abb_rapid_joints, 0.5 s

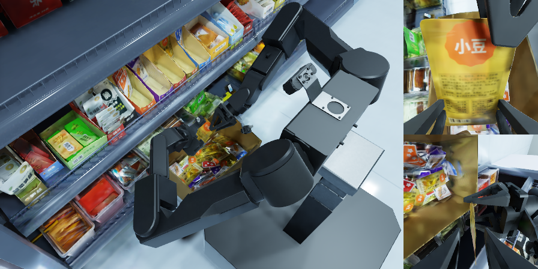R joints -78 29 115 -117 18 16 19, 326 34 514, 24 75 -62, 6 63 78, 31. L joints 41 -41 -58 93 45 -54 -40, 359 90 462, -3 -66 -75, -99 13 -7, 56. Camera -86 559 1455, 38 -42 -83, -74 -67 0
T_ROB_R: MoveAbsJ [-78.4,29.4,115.2,-116.9,17.9,16.5,19.5], vmax, fine, tool0;
T_ROB_R: g_MoveTo 30.9;
T_ROB_L: MoveAbsJ [41.1,-41.0,-58.1,93.4,45.4,-54.2,-39.6], vmax, fine, tool0;
T_ROB_L: g_MoveTo 56.4;

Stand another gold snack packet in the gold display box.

T_ROB_R: MoveAbsJ [-75.6,44.4,110.9,-121.4,9.2,6.3,8.8], vmax, fine, tool0;
T_ROB_R: g_MoveTo 50.5;
T_ROB_L: MoveAbsJ [38.2,-38.6,-52.1,95.3,29.5,-56.8,-21.6], vmax, fine, tool0;
T_ROB_L: g_MoveTo 52.9;
